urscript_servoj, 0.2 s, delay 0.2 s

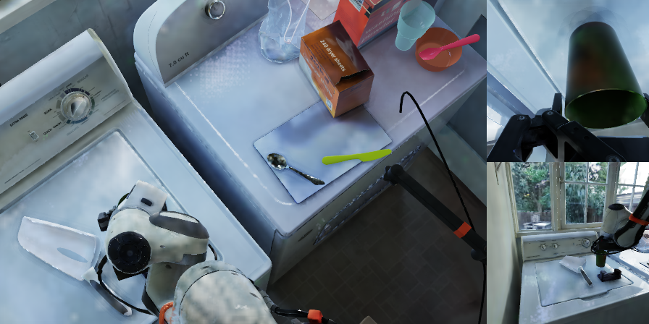R joints 1 13 -9 -132 -46 172 62, 625 -53 113, 46 -20 -86, 43 90 2, 73. Camera 216 -5 1295, 25 -24 -94, -68 -73 0
servoj([0.0213, 0.2183, -0.1574, -2.3061, -0.8045, 2.9961, 1.0866])
rq_move(34)

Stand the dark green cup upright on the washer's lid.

servoj([0.0488, 0.2949, -0.1997, -2.2492, -0.8587, 3.0422, 1.1515])
rq_move(156)
